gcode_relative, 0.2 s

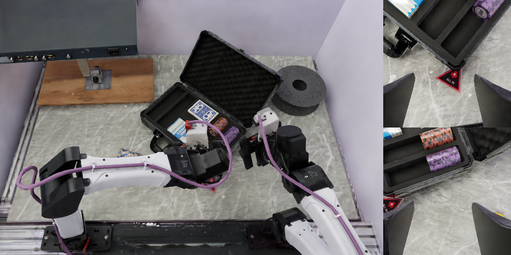R 232 -217 159, 76 37 -54, 46 -89 4, 76. L 195 -62 121, 71 -16 -69, -5 -98 18, 81. Camera -180 -10 958, 51 -3 -86, -1 -100 2

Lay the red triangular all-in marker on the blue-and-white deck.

T1 G91 G1 X-12.2 Y-8.5 Z3.5 A0.5 B0.0 C-1.2 S76.7
T2 G91 G1 X-3.6 Y-11.7 Z-4.2 A0.0 B1.5 C1.7 S80.1
